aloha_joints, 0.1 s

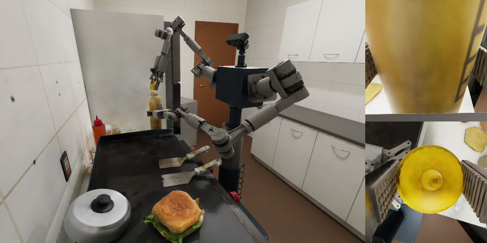R joints 47 53 -24 -92 118 64 53, 448 -194 473, 36 11 -93, 26 -96 -1, 52. L joints 26 92 -32 -76 -84 15 27, 446 -197 315, 10 -98 -18, -100 -10 1, 71. Camera 660 927 657, -32 -88 -34, -94 34 0
[0.457, 1.609, -0.565, -1.326, -1.473, 0.267, 0.465, 0.89, 0.826, 0.931, -0.427, -1.607, 2.055, 1.116, 0.922, 0.64]

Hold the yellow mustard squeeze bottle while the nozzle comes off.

[0.456, 1.608, -0.569, -1.329, -1.475, 0.264, 0.465, 0.77, 0.819, 0.933, -0.422, -1.580, 2.059, 1.126, 0.901, 0.52]
